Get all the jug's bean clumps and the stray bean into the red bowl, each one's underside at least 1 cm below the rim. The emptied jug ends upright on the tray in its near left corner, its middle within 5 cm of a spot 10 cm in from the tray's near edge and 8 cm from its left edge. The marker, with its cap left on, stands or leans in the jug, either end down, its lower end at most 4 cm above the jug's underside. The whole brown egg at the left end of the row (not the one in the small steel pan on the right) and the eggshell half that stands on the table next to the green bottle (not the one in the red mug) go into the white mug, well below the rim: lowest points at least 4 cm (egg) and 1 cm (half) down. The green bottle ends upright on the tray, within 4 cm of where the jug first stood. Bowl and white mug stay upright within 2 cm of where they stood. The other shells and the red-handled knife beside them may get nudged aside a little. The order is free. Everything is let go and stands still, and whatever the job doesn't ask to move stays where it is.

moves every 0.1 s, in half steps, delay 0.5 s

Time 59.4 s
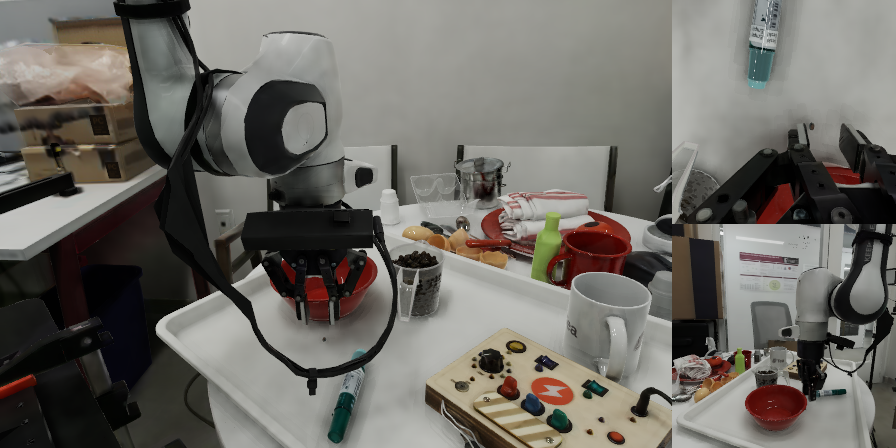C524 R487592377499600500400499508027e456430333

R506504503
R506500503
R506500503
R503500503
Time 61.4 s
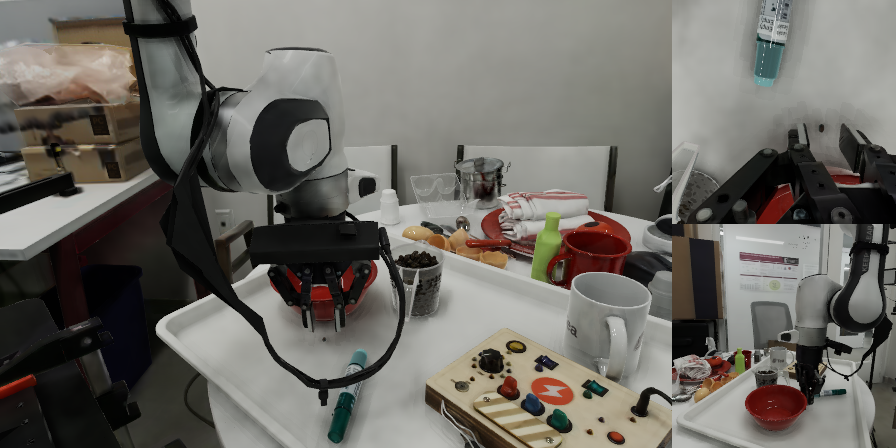C524 R488597378501600501400500505027e458434335

R499510501
R499508501
R499508501
R499508501
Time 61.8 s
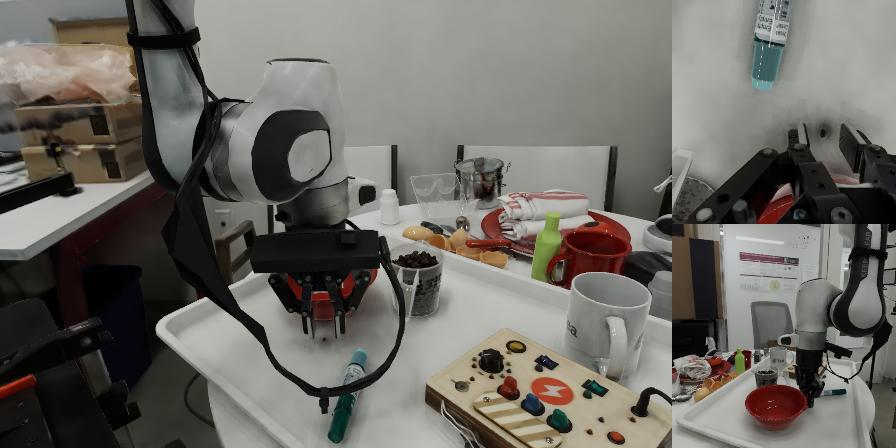C524 R488599378501600501400500505027e458436337

R501508501
R501508501
R501508501
R499508501
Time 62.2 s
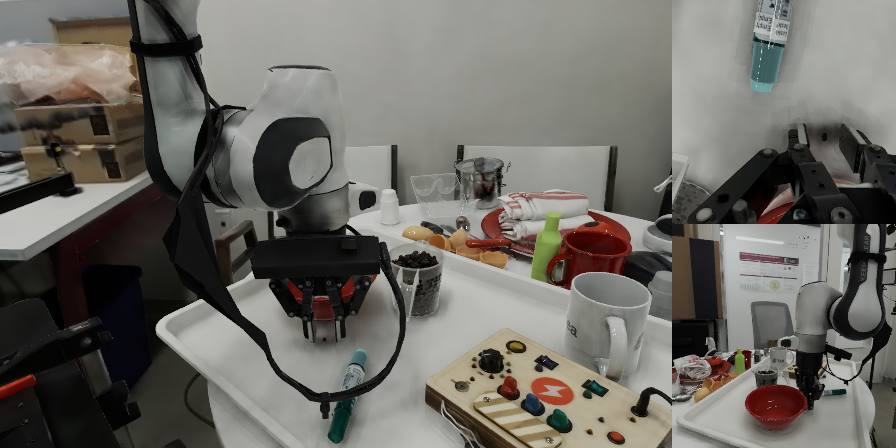C524 R488600378501600501400500505027e459437337

R499508501
R499510501
R499512501
R497514500
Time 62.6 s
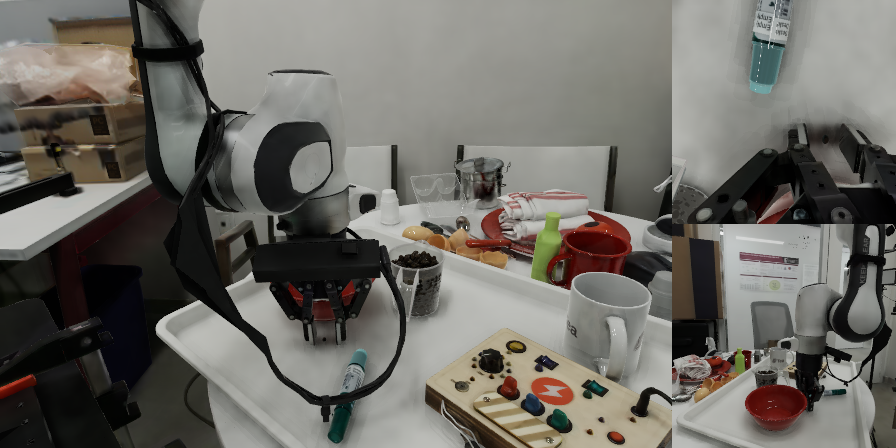C524 R488602378501600501400500505027e459438338

R500500500500500500500
hold
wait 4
R500500500500502500473
R500500500500502500473
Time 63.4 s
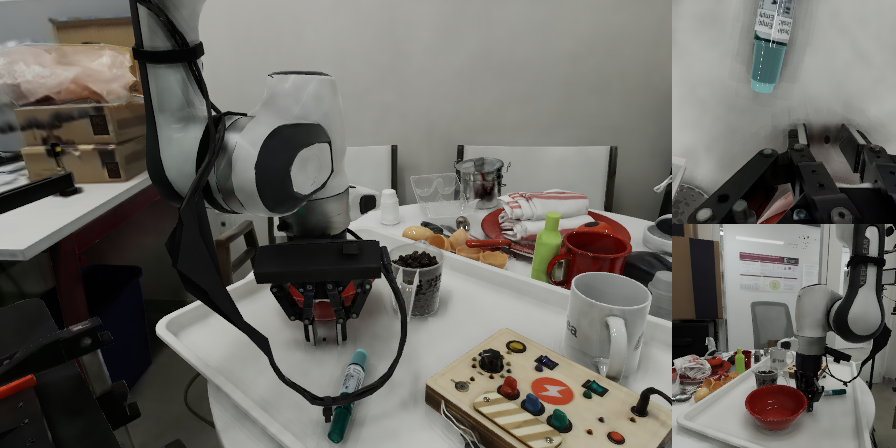C524 R488602378501600501400501505027e459438338

R500500500500502500475
R497496497500502500485
R497496497500502500495
R497496497
R497496497
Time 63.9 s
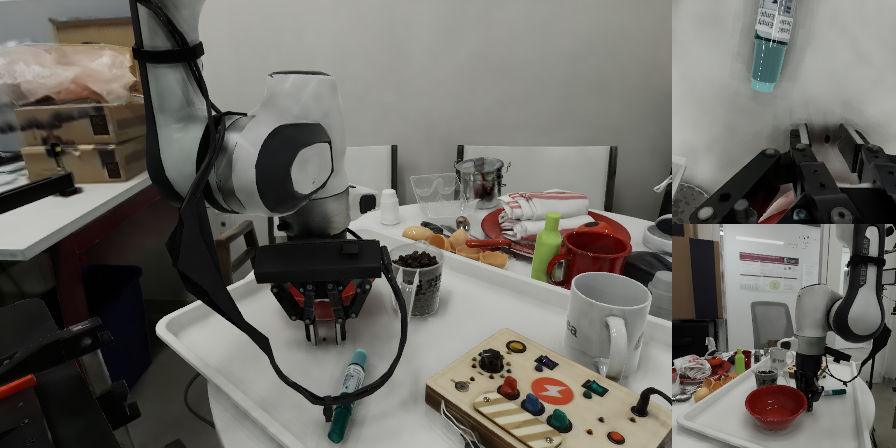C524 R489601378501600501400501504010e459438338

R497496497
R497496497
R497496497
R496496499
